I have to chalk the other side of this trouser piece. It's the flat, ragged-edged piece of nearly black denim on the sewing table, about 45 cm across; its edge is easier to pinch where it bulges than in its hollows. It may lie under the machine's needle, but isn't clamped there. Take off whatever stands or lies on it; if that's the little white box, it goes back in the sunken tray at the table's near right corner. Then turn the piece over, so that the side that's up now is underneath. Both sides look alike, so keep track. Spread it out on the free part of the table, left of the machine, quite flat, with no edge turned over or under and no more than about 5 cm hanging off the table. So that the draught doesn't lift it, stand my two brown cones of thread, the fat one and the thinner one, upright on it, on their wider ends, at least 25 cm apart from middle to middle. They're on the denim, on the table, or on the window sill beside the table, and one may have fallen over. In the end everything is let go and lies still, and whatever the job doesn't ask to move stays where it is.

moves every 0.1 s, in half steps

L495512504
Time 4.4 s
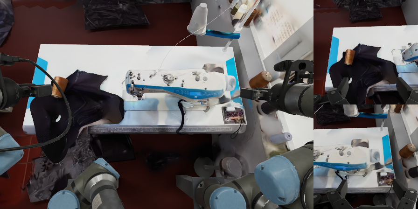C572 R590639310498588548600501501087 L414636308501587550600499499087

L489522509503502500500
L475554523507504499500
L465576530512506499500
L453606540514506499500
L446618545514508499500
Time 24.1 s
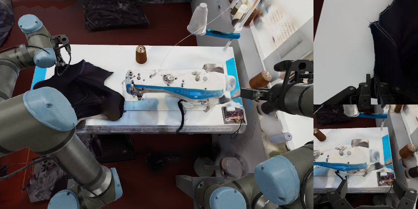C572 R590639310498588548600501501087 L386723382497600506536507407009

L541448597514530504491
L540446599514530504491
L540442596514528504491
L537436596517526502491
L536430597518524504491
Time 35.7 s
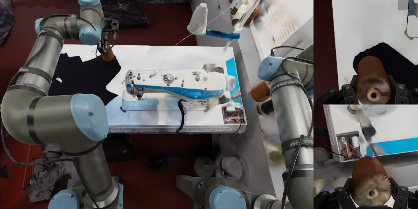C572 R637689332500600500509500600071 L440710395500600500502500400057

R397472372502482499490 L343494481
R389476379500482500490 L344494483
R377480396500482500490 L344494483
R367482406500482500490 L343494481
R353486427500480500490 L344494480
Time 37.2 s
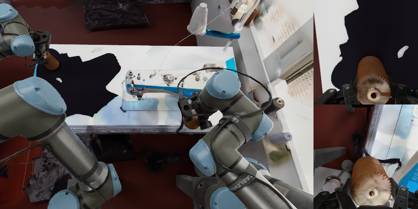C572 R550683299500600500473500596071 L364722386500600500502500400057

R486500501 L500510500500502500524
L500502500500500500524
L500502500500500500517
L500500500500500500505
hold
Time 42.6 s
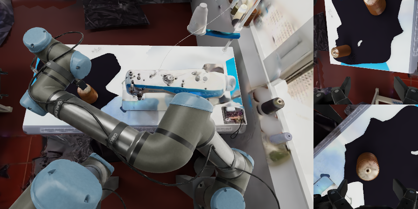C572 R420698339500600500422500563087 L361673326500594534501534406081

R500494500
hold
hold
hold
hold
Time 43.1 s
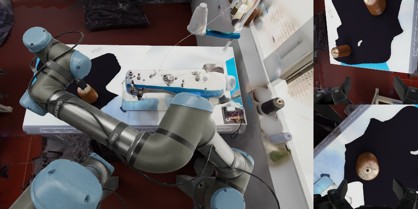C572 R420697339500600500422500563087 L361673326500594534501534406081

hold
hold
hold
hold
hold
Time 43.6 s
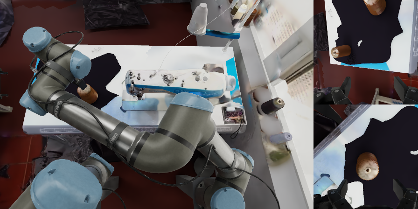C572 R420697339500600500422500563087 L361673326500594534501534406081

hold
hold
hold
hold
hold
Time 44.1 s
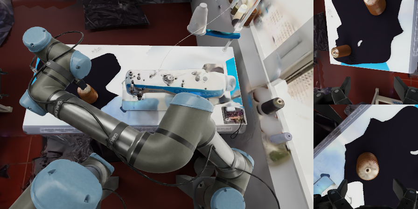C572 R420697339500600500422500563087 L361673326500594534501534406081

done
